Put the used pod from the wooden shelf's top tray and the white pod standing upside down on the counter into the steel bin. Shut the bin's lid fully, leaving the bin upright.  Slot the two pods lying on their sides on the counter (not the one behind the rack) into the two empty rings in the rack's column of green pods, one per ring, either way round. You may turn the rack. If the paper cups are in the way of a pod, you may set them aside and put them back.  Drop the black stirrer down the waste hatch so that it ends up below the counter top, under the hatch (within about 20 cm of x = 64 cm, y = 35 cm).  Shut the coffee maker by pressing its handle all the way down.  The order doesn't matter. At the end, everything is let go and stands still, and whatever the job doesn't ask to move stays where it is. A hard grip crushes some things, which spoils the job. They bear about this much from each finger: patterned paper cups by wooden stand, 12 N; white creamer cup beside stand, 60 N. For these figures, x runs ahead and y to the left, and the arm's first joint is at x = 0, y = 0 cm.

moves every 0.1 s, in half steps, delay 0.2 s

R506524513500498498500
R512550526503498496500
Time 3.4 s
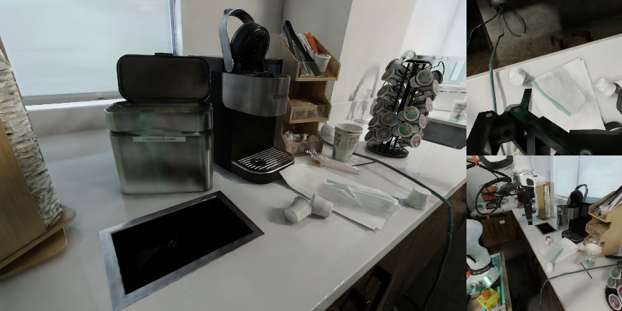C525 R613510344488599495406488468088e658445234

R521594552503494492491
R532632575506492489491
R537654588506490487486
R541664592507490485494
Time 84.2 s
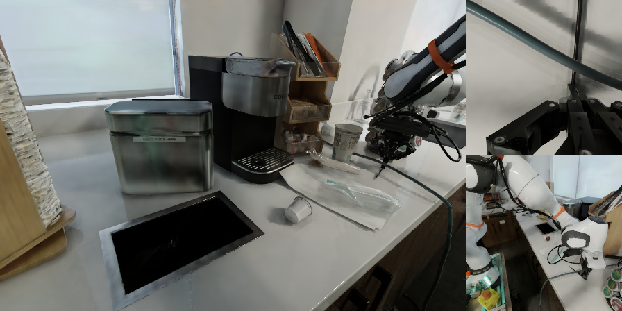C525 R634586417501600502421500561002e634455318

R568472457509434494498
R580468473509442495498
R588466485509448495498
R571434490507464497498
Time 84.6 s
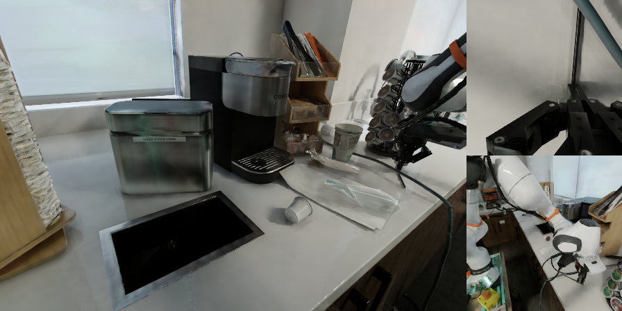C525 R642586413502600506406500535002e637452314

R550404495505478497498
R510372488504486499498
R479354478502490500498
R429368455500488500498
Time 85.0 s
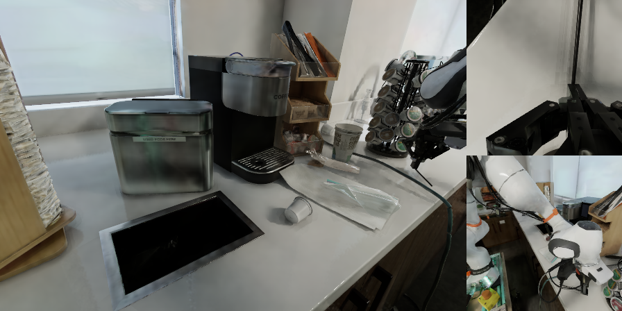C525 R653579414502599511402500518002e641449309

R386392433500486498498
R353422413502486498498
R337442398503486496498
R340452393503486496498
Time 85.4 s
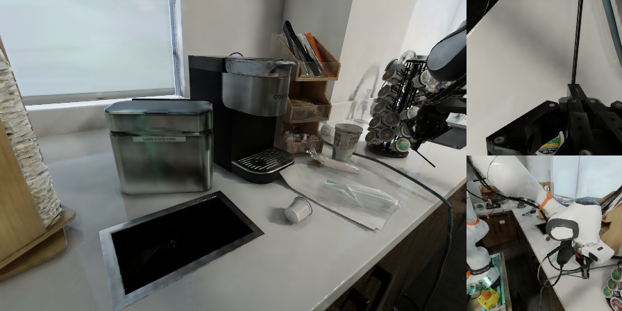C525 R643565412500599513401498512002e639444300

R346454396503484494498
R351456399505480497498
R355458401505476497498
R357464402504468499498
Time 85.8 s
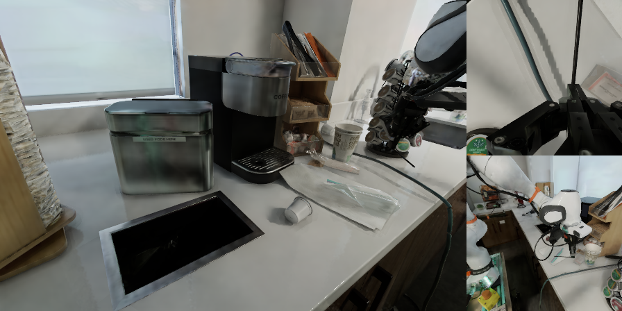C525 R616560400498599513400498502002e635440289

R357468404504464499498
R357472404502460500498
R354476405500456502498
R354478405499454504498
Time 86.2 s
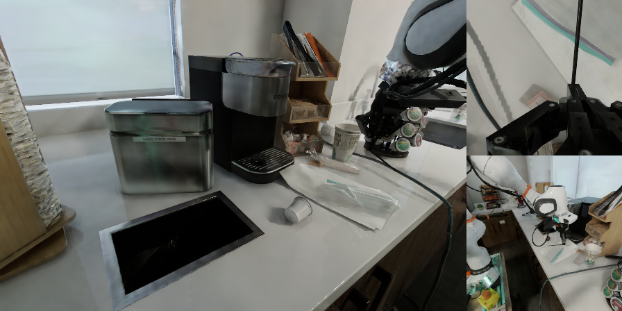C525 R588557386495599514402498482002e632438282

R354480407499452504498
R356480410499450504498
R353478413499450504498
R348476418497450504498
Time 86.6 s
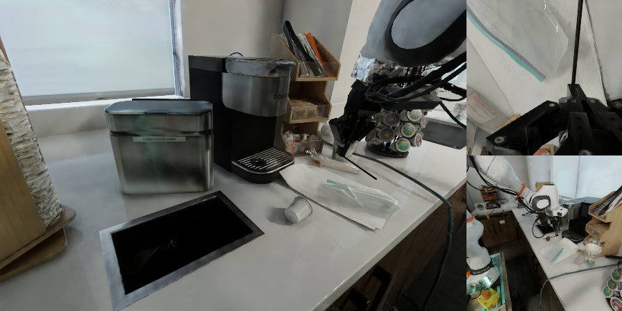C525 R566556374491599512408496462002e630438279

R343480422497450504498
R341484423495448503498
R341486425494448501498
R338490427494450501498
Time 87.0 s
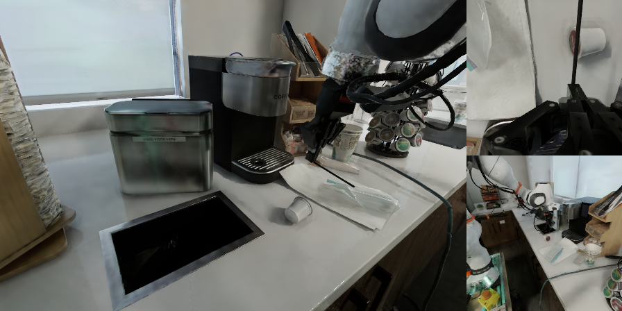C525 R540554359484598509423493437002e625438279

R336494430494450501498
R332506440494452501498
R331518448496452499498
R331538466496456497498
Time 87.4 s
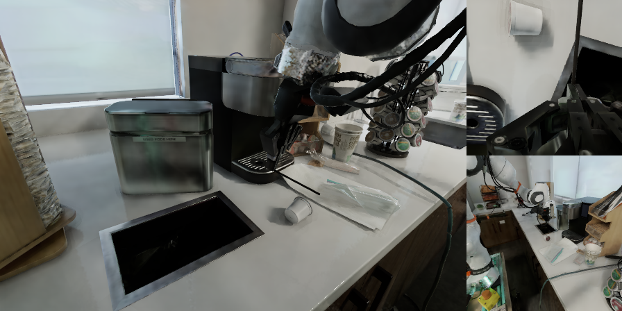C525 R518554348481598503439491421002e618441284

R331552478499458496498e393588599
R331566490499462494498e385606598
R330574498499466496498
R357586507499476496498
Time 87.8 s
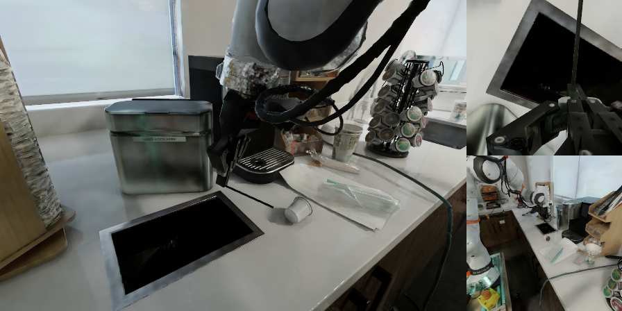C525 R494560340479598498459489410002e605449294

R383596510499482496498
R421584512501488494498
R451564516503494494498
R472530519505496495498
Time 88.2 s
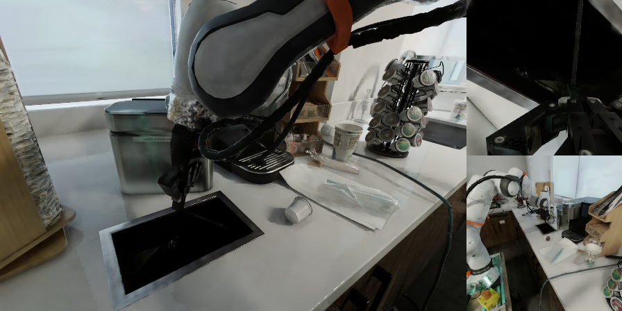C525 R473576338480598493471487405002e590465305

R486500520507498495498
R493484517507498497498
R498478514507498495498
R502480513507498495498
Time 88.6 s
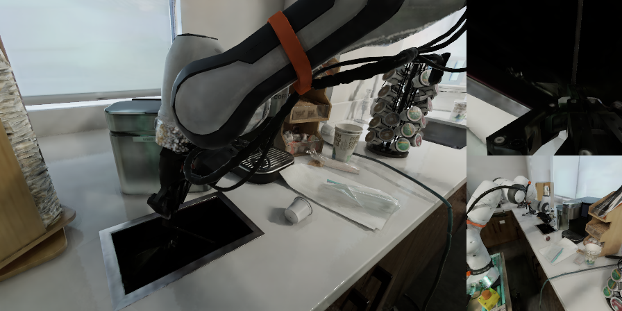C525 R469583338480598492471486405002e585472307

R504482511507498495498
R505484507505498495498
R505488505
R506492503
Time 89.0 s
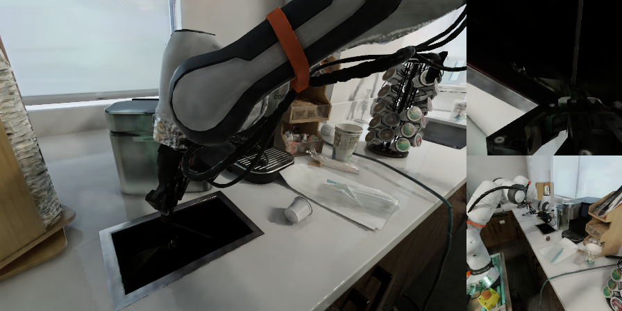C525 R469581340480598494472488405002e585473307

R506494501
R506496499
R504498499
R504498499
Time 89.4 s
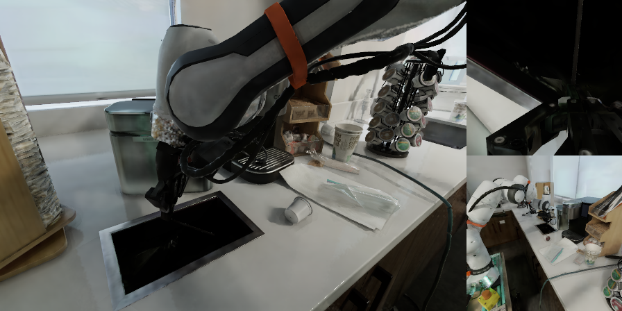C525 R469580340482598495473490404002e585473307

R505500497
R505500497
R505502497
R505502497
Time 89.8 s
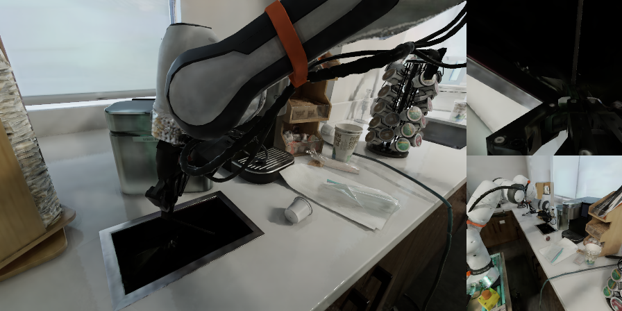C525 R469580340482598495472490405002e585472306

R505502497
R502500498
hold
hold
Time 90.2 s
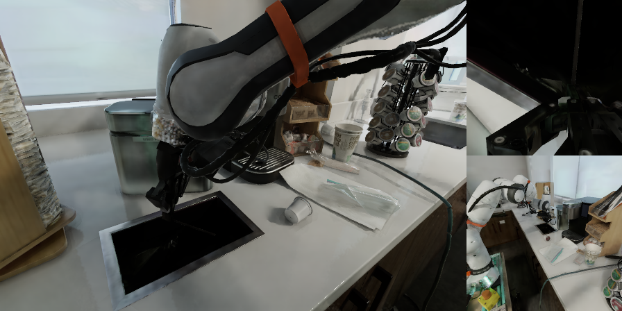C525 R469580340483598495472490405002e585472306

hold
hold
hold
R498502502500500502529
R498502502500500502529
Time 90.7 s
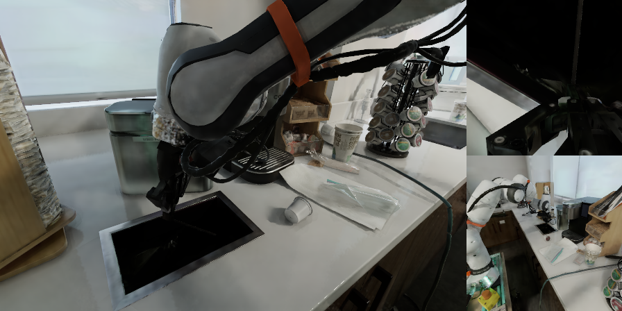C525 R470580340483598495472490405002e585472306

R498500502500500502527
R498500502500500502516
R498500502500500502507
hold
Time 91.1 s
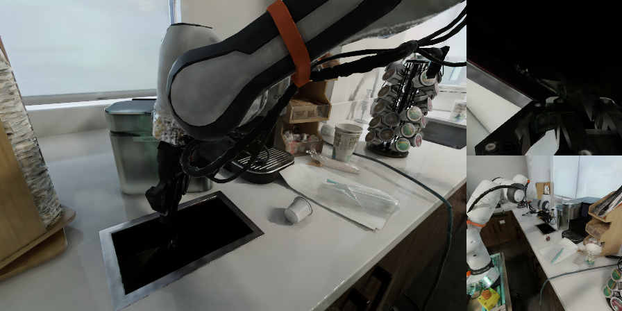C525 R470580340483598495472490405027e585472306

hold
hold
hold
hold
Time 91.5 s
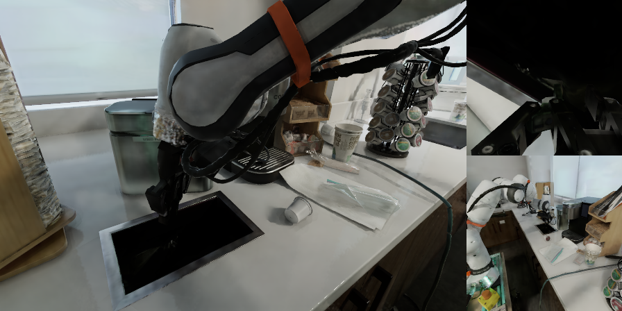C525 R470580340482598495472490405030e585472306

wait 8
R510476500504498499512
R520450500506498499512
R542414501512494500529
R561386501516492501520
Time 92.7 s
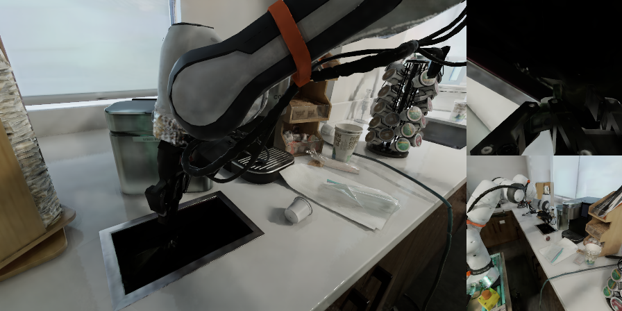C525 R470578340482598495472490405042e587469306

R600386508518482503529
R631396515517474505519
R666430523510462510510
R688460529505456515500
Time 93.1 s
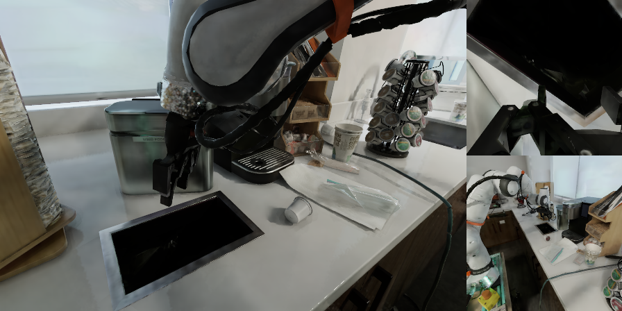C525 R475565341479598500477495403067e594461302

R700482531503452519500
R701490533503450519500
R694490530505448519500
R635488516506462513500
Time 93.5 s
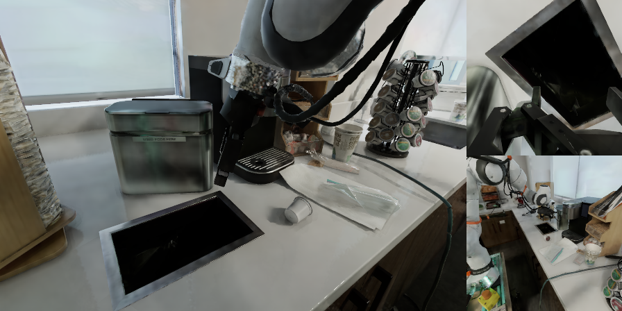C525 R500558347472596495499495400072e611448296

R629482515507462516500
R622490511502454521500
R633496515497444528500
R619516519487438536500
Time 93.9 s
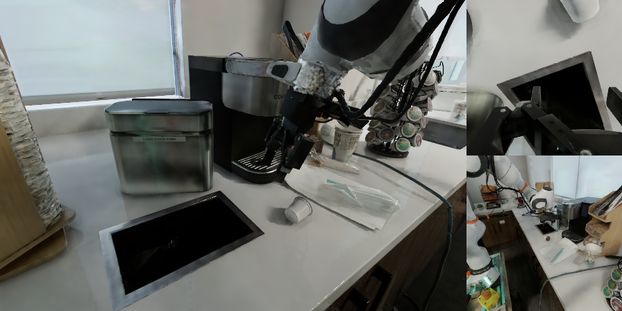C525 R526559352465593489523498403072e622441288

R596534521480434543500
R554550516478438547500
R522562514476444544500
R486558510482460535500
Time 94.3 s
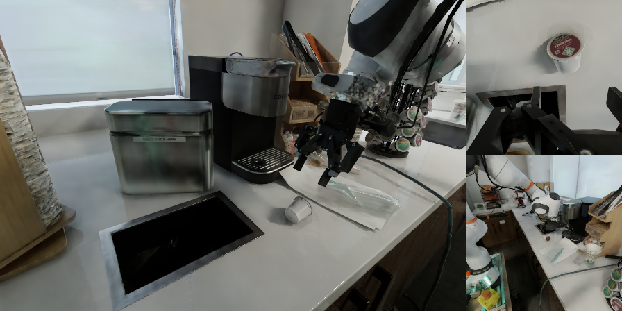C525 R544563354458587474548497413072e626440288

R464548510486476524500
R458524509491488517500
R460502509494492511500
R465488512496496510500
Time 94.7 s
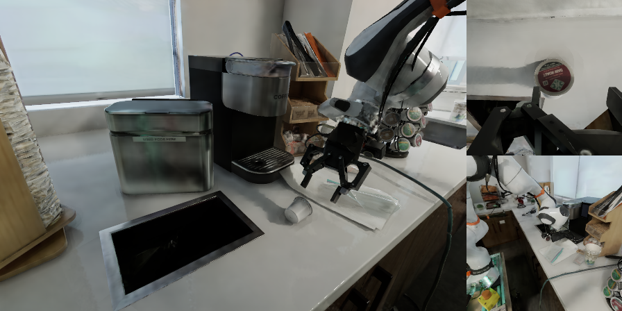C525 R549573353453578459564498423072e627445300

R467482513499496508500
R472482511499498508500
R472484509497498508500
R476488508497498508500
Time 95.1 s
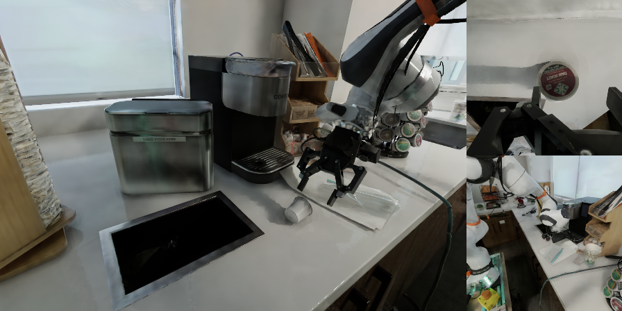C525 R547575353452577458565499424072e627446303

R484494507497498506500
R493500505
R500504502
hold
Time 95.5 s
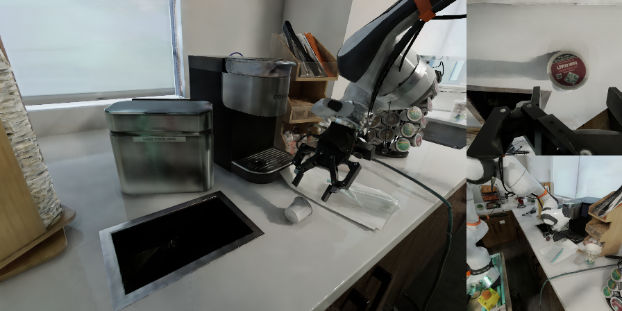C525 R544572354451576457566500425072e627447304

hold
hold
hold
hold
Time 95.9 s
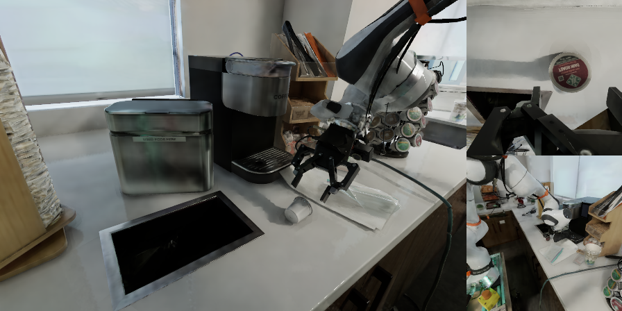C525 R544573355450575456566500425072e627447305

hold
hold
hold
hold
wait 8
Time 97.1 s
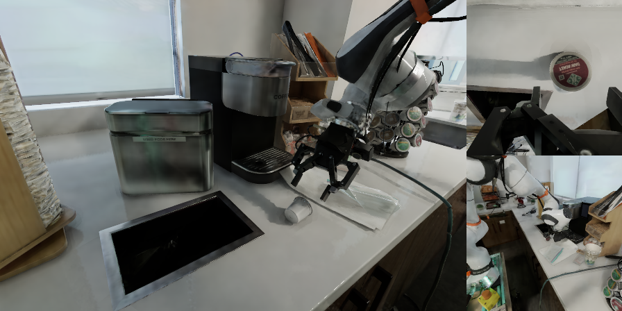C525 R544573355450575457566500425072e627447305

hold
R500512498
R500522498
R496532497
R492540497
R488548500
R486554502
